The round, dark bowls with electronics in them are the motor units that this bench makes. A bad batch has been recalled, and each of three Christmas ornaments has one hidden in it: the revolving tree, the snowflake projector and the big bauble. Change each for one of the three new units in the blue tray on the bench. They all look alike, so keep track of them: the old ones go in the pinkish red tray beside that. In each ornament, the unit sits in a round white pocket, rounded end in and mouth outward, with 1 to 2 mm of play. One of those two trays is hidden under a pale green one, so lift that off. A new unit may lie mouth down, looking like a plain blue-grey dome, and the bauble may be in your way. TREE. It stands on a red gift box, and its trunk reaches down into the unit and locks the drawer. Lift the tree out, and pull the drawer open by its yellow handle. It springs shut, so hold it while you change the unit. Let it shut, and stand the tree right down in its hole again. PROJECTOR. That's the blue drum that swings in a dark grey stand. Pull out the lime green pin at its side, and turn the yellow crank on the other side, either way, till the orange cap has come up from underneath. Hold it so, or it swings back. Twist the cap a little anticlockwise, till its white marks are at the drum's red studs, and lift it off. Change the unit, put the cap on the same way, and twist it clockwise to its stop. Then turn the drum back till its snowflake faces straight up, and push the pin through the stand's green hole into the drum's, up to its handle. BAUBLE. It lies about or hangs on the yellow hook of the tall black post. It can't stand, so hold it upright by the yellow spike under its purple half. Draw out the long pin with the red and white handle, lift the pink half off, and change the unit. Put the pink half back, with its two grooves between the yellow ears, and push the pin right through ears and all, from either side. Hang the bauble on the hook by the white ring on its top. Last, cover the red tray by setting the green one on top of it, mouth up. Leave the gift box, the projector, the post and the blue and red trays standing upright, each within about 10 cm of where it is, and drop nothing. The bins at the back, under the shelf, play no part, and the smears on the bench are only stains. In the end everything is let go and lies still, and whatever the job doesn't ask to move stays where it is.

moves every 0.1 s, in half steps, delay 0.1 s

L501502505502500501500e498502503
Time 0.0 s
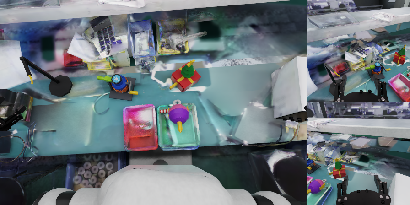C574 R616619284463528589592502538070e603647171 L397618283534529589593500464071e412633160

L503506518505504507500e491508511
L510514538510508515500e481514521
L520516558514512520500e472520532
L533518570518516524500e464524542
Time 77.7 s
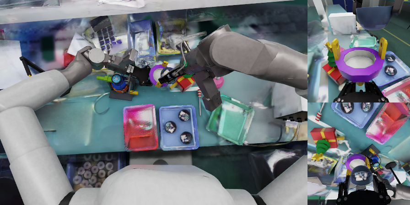C574 R513638313466591524423488437061e608576267 L505673321590536477475500403020e409608277

R504484472501488498490
R505486475501490498490e507484483
R501494475503490499490e505486487
R501504475504490498490
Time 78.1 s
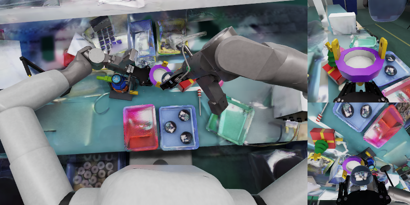C574 R514636308465591522428489431061e610575264 L505673321590536477475500403020e409608277

R498508471501488498490
R495508472501488498490
R495508472499488497490
R495508469499488497490
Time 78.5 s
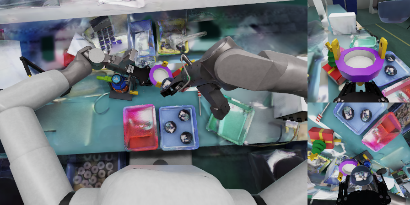C574 R513637302465591520434491426061e611574263 L505673321590536477475500403020e409608277

R496506475501490498490e500488493
R494512478501492498490e499488495
R494516483502492497490
R491520479501490498490
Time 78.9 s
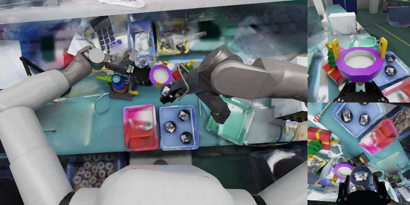C574 R512639298465592519439493421061e611574263 L505673321590536477475500403020e409608277

R491520476501490498490
R491520476499492497490e494494503
R488520477499490497490e492490502
R491520479501490498490
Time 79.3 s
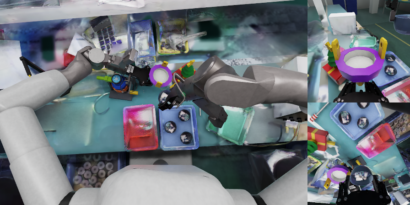C574 R510643293465592517444494417061e610574264 L505673321590536477475500403020e409608277

R492516482501492498490
R491520483500494500490
R488522484500492500490
R488524481499492497490e485490505
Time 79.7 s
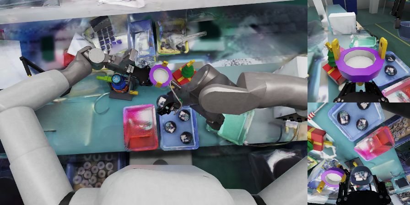C574 R509647290465592516449495414061e608574266 L505673321590536477475500403020e409608277

R488524481499492497490e483484506
R492524486501492498490
R490524485501492498490
R489526482499494497490
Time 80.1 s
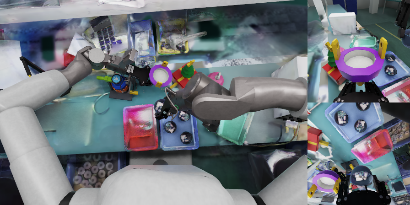C574 R506651288465593514453496412061e606574267 L505673321590536477475500403020e409608277

R490522485499494497490
R491524488501494498490e484492507
R489526487500494500490e482490508
R491526488499492497490
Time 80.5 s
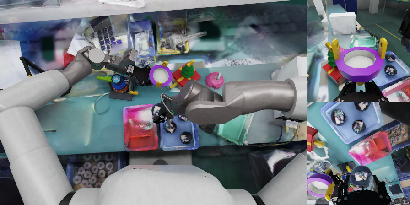C574 R504656285465593513457497410061e603574270 L505673321590536477475500403020e409608277

R490526490499494497490
R488526489498494499490
R489526487501494498490
R487528486501494498490
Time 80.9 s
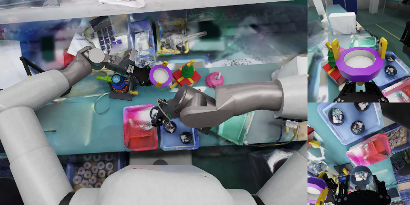C574 R502661283466593512461497408061e599574272 L505673321590536477475500403020e409608277

R491526488499494497490
R490524490498494499490
R489526491500494500490
R490528490498494499490e479504513
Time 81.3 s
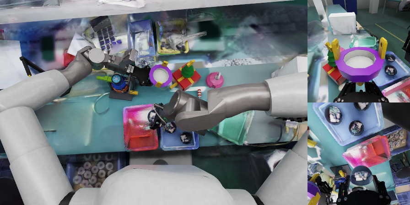C574 R500666281466593511465498406061e596576275 L505673321590536477475500403020e409608277

R490528490499494497490e476502514
R490528494
R489528491501496498490
R489528491499494497490
